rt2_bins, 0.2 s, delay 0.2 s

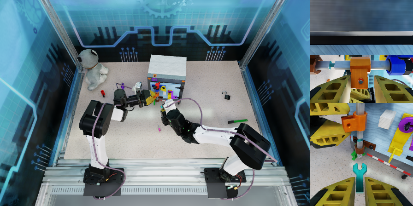R 312 -9 133, 82 36 -44, 42 -91 3, 8. L 380 51 163, 24 -97 1, 0 1 100, 27. Camera -151 34 984, 51 1 -86, 0 -100 -1

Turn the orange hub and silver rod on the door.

0 134 131 128 128 128 128 255 128 128 128 128 128 128 201
